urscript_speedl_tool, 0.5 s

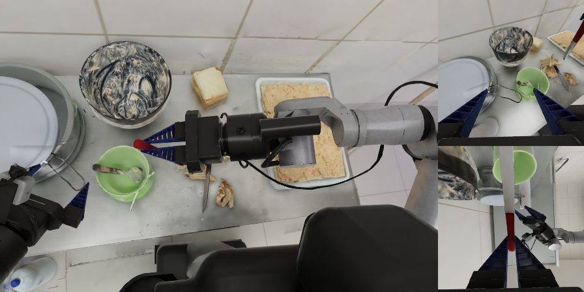R -30 539 129, -92 39 -5, 5 -2 -100, 16. L -202 623 77, 29 59 76, 94 -1 -34, 103. Camera 860, 20 95 24, 98 -21 0

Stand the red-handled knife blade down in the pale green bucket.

speedl(in_tool([-0.015, -0.017, 0.160, 0.53, -0.45, 0.15]), a=5) # right
rq_move(255) # right
speedl(in_tool([0.000, 0.000, 0.000, 0.00, 0.00, 0.00]), a=5) # left
rq_move(0) # left
